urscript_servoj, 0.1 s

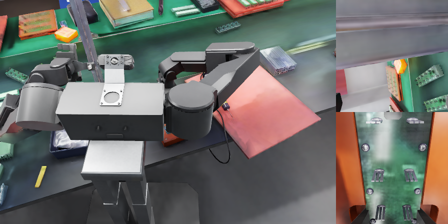R joints -76 35 102 -99 -57 43 65, 360 -128 33, 0 0 -100, 91 42 0, 38. L joints 23 -43 -6 141 16 -54 -80, 364 237 257, 93 -2 -35, -35 -1 -93, 100. Camera -439 -155 928, 62 2 -78, 2 -100 -1
servoj([-1.3334, 0.6116, 1.7878, -1.7360, -0.9985, 0.7555, 1.1372]) # right
rq_move(157) # right
servoj([0.3963, -0.7428, -0.1008, 2.4694, 0.2822, -0.9465, -1.4008]) # left
rq_move(1) # left

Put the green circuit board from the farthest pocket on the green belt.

servoj([-1.3425, 0.6065, 1.7860, -1.7333, -1.0081, 0.7649, 1.1403]) # right
rq_move(255) # right
rq_move(3) # left
